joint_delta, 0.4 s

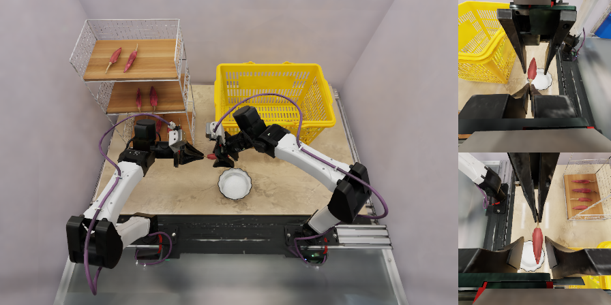R joints 46 90 79 -30 -39 -29, 223 60 220, -6 85 -52, 100 5 -3, 52. L joints -8 63 45 -19 71 34, 229 113 224, 11 -98 -19, -99 -12 3, 4. Camera -162 17 957, 48 -1 -88, 0 -100 1

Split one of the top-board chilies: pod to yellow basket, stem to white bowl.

R508508507513527510501 L500500500500498500499
